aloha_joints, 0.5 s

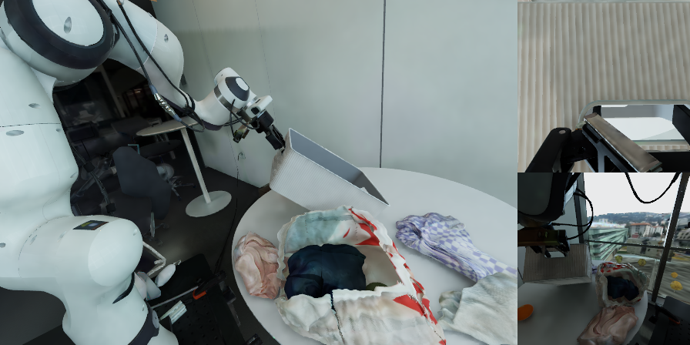R joints 52 9 -23 -114 -33 132 84, 596 241 309, 40 -29 -87, 57 82 -1, 70. Camera 190 -397 564, 37 84 -39, 86 -47 -20
[0.908, 0.157, -0.405, -1.996, -0.573, 2.301, 1.466, 0.80]

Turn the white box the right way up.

[1.029, 0.214, -0.402, -2.144, -0.998, 2.334, 1.985, 0.99]
